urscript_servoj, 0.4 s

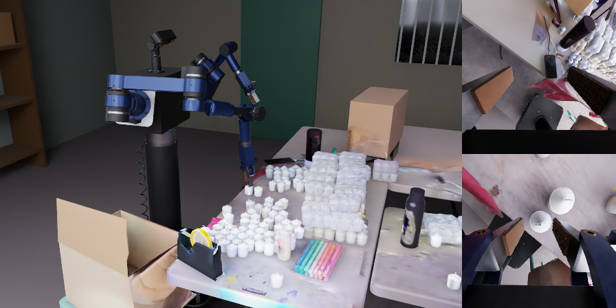R joints 2 83 -64 95 70 32, 394 -22 58, 6 5 -100, 64 -77 0, 43. L joints -53 -77 -153 88 -107 136, 273 485 298, 55 0 -83, 47 -83 31, 75. Camera 932 -1742 847, -32 88 -34, 94 34 0
servoj([0.0374, 1.4562, -1.1116, 1.6525, 1.2279, 0.5509]) # right
rq_move(108) # right
servoj([-0.9221, -1.3357, -2.6651, 1.5321, -1.8647, 2.3809]) # left
rq_move(1) # left

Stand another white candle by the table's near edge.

servoj([0.0889, 1.3753, -1.1609, 1.7015, 1.2577, 0.5285]) # right
rq_move(105) # right
